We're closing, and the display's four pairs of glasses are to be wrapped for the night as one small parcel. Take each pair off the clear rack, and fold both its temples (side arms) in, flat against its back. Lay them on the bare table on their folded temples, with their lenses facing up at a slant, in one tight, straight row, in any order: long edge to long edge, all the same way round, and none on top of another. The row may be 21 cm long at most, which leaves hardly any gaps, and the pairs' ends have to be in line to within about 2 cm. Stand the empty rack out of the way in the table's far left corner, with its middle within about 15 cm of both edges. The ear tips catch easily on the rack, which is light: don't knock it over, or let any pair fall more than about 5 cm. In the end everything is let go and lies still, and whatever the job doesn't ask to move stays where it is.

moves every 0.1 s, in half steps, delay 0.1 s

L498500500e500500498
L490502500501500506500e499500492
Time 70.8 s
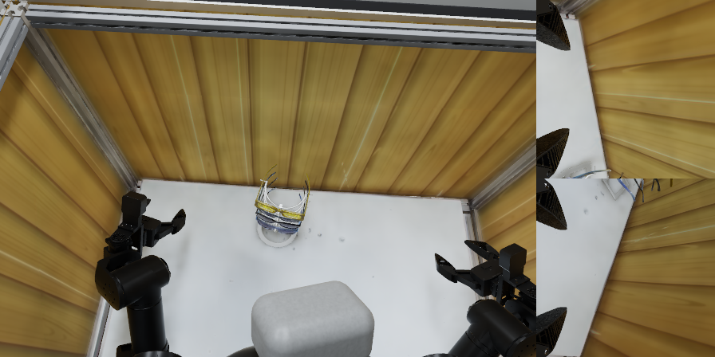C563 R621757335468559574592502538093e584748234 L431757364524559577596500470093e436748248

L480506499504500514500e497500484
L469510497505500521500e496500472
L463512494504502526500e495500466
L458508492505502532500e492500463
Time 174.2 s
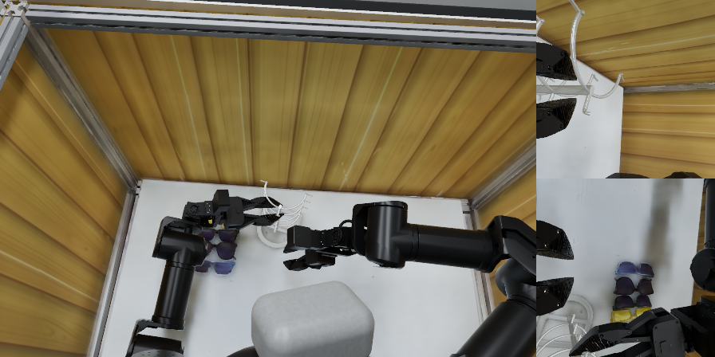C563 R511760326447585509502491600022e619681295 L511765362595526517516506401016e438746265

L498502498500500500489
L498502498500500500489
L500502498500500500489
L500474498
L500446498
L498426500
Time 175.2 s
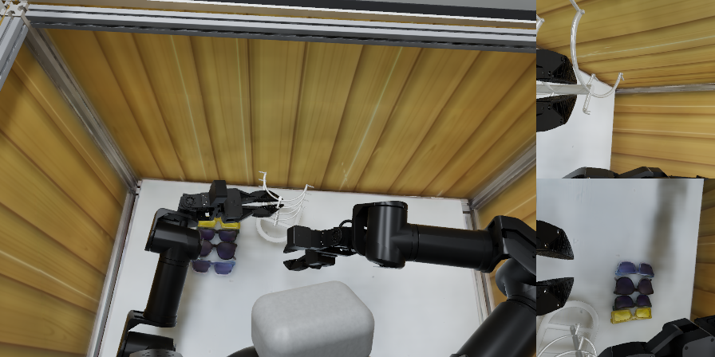C563 R511760326447585509502491600022e619681295 L511751362595525517516506402011e434744266

hold
hold
L471496507500488500490
L441494513500474500490
L439498512500474500490
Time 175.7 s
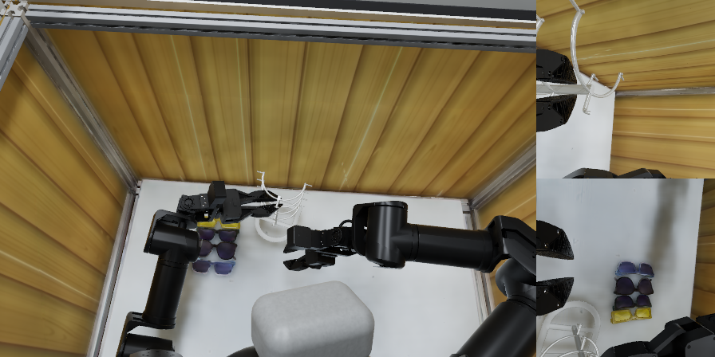C563 R511760326447585509502491600022e619681295 L508751362594525522522506403011e433745264

L439498510500474500490
L431496513500470500490e478502453
L439496512500474500490e477500459
L439500510500474502490
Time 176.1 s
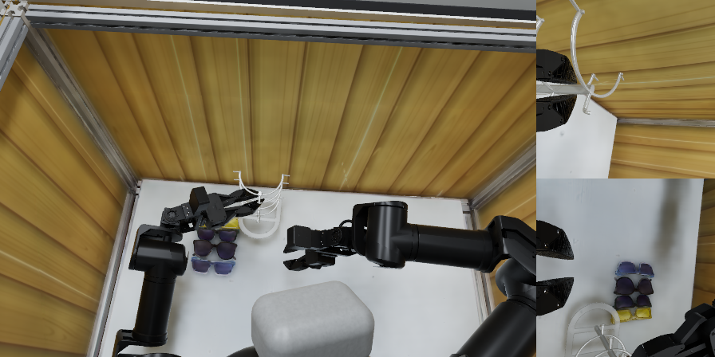C563 R511760326447585509502491600022e619681295 L495750366588525540540506409011e430746255

L433498513500470500490
L441498509500476500490
L441498509500474500490
L431498513500470500490
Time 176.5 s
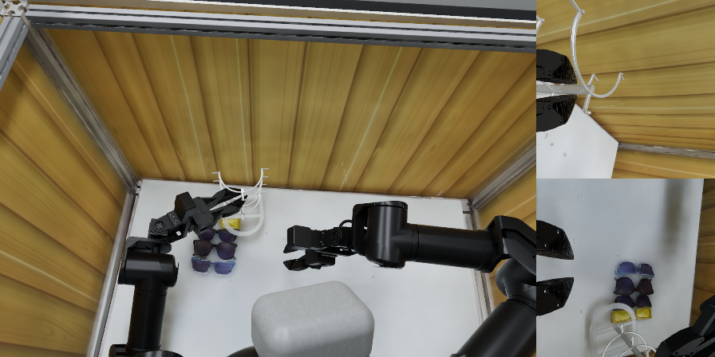C563 R511760326447585509502491600022e619681295 L483749368579526556556506418011e429746247

L441500509500474498490e493498467
L441498511500474500490e491498469
L433502511500472502490
L441500509500474500490
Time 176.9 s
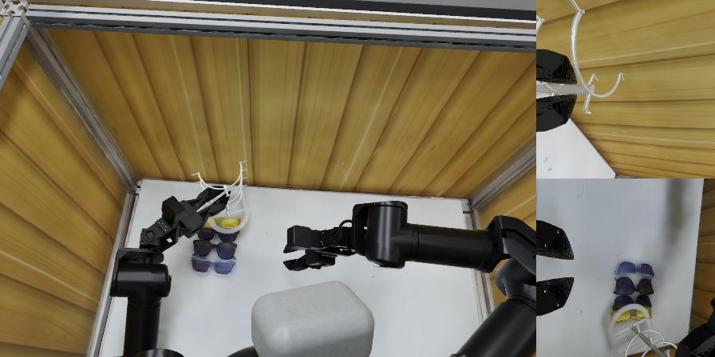C563 R511760326447585509502491600022e619681295 L471749371567525570571506430011e429747241

L441502509500474498490
L433498511500470500490e500498476
L439500510500474500490e491496479
L440502507500476500490
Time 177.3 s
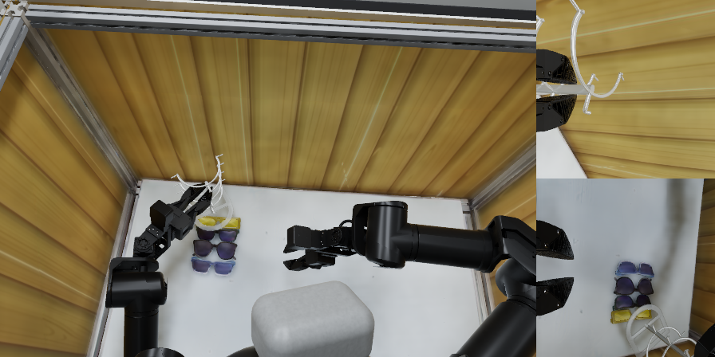C563 R511760326447585509502491600022e619681295 L458749374551525582584505446011e431747237

L431504511500470500490
L441504509500474500490
L443504509500476500490e496498490
L433504513500470500490e493498491
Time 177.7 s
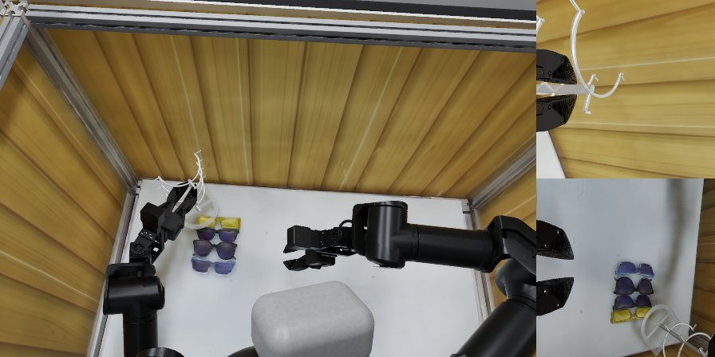C563 R511760326447585509502491600022e619681295 L446749376536525590592505462011e433748235

L441506509498474500490
L445508509500476500490
L433510513502472500490
L441508511500474500490e494498501
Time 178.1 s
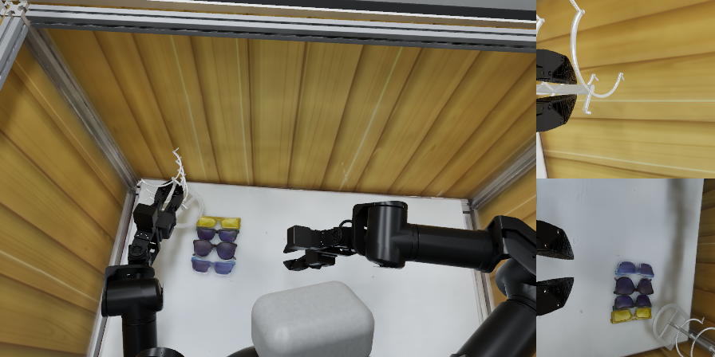C563 R511760326447585509502491600022e619681295 L434751378517525595598506481012e433748234

L455526509500480498490e487496496
L459548507500484502490
L474548502498488500490
L492550499
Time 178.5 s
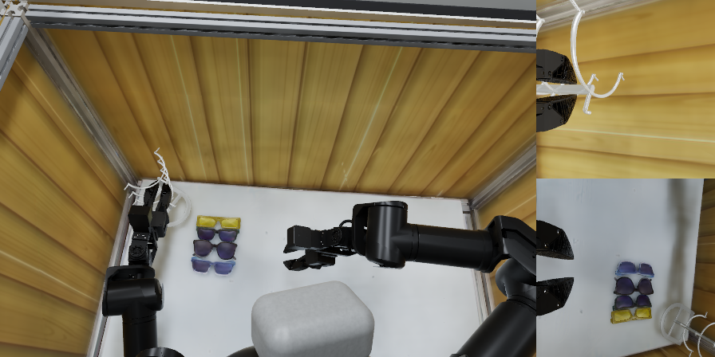C563 R511760326447585509502491600022e619681295 L424757380503525597600506495012e433747233

L498556500e478492489
L500550498498500498517e474492490
L499526496496500501517
L500502500500500500515
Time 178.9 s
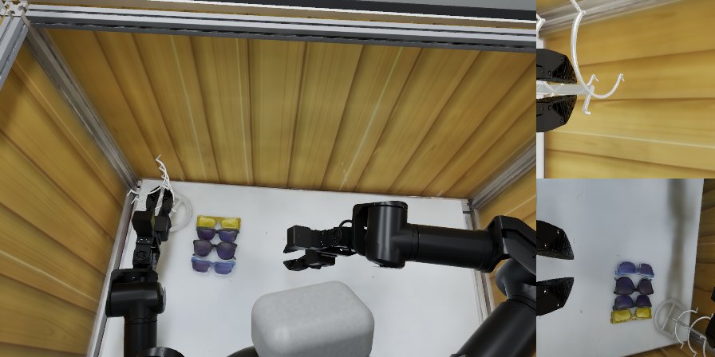C563 R511760326447585509502491600022e619681295 L423765380502525597600505496017e432747232

L500502500500500500507
hold
hold
hold
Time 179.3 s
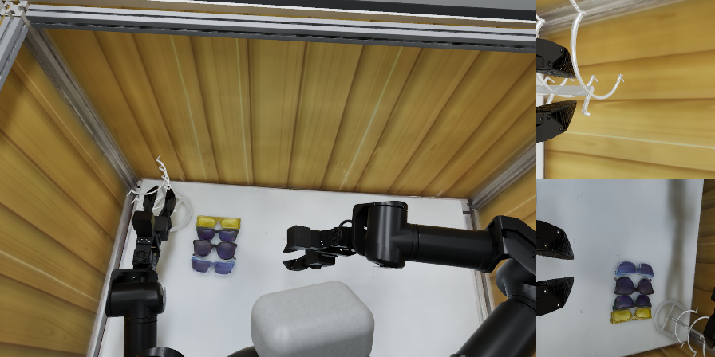C563 R511760326447585509502491600022e619681295 L423765380502525597600505497027e431747231

hold
L500492472
L500486449
L497490444
L497496468e474484466
L498496474e469482470
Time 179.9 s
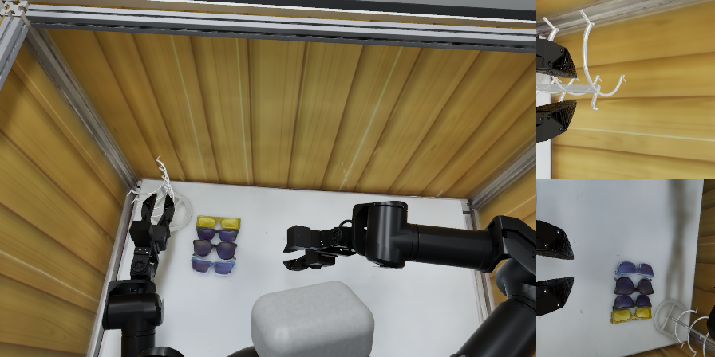C563 R511760326447585509502491600022e619681295 L423763373502525597600505497027e431745224

L498494474
L500496472
L496494476
L497494482e483486480
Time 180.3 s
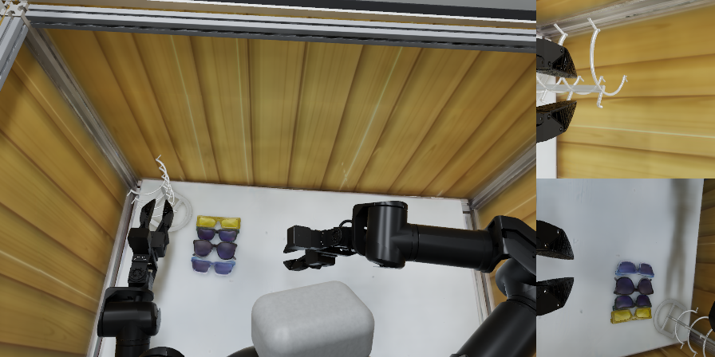C563 R511760326447585509502491600022e619681295 L423762368502525597600505496027e428743219

L497496484e479486483
L498496486
L500498486
L498496486
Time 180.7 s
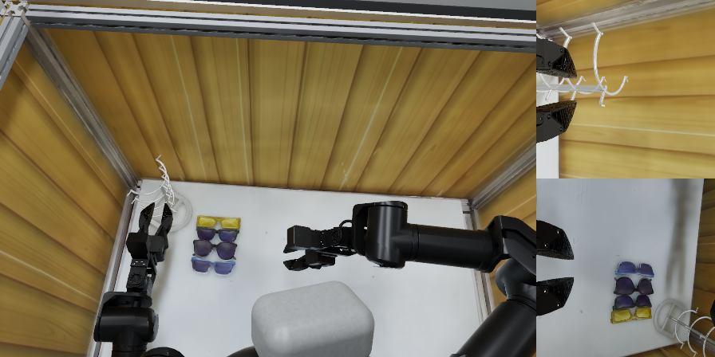C563 R511760326447585509502491600022e619681295 L423761365503525597600505496027e425741216

L498496488
L497498494e489492494
Le488494498
hold
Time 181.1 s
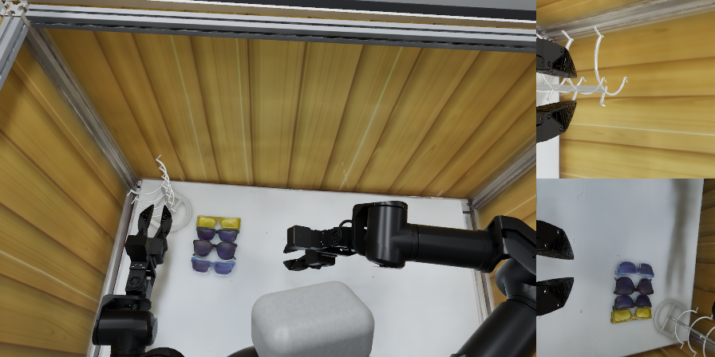C563 R511760326448585509502491600022e619681295 L423760364502525597600505496027e425740215

hold
hold
hold
hold
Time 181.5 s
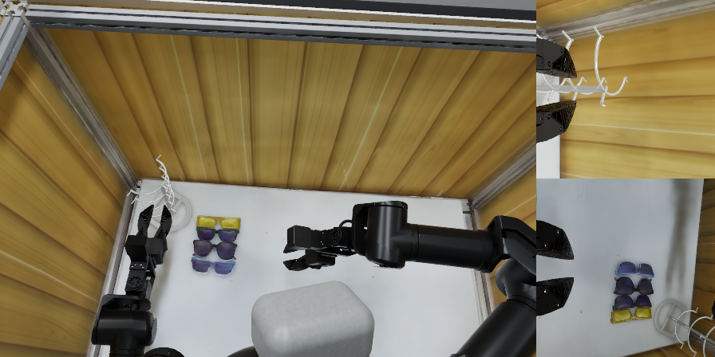C563 R511760326448585509502491600022e619681295 L423760363502525597600505496027e424739215

hold
hold
hold
hold
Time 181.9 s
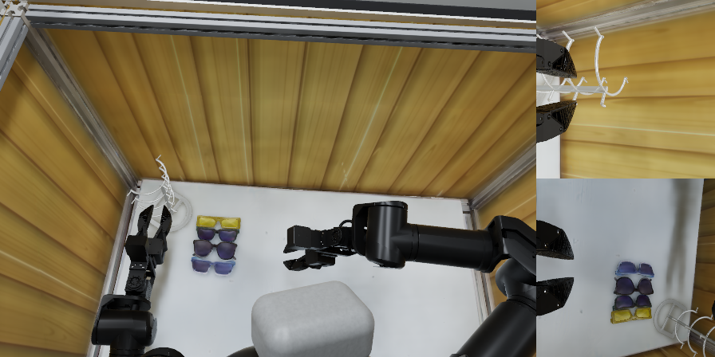C563 R511760326448585509502491600022e619681295 L423760363502525597600505496027e424739215

hold
hold
hold
hold
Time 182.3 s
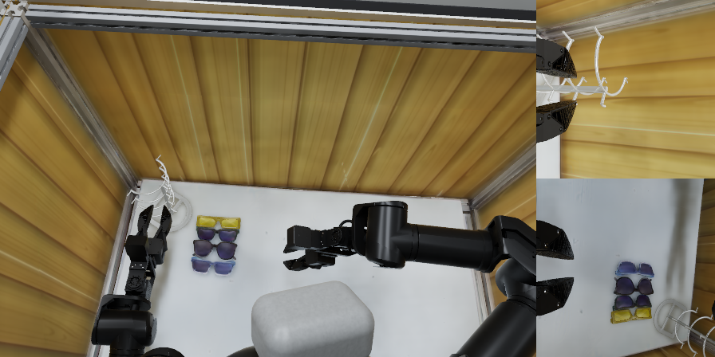C563 R511760326448585509502491600022e619681295 L423760363502525597600505496027e424739215

done
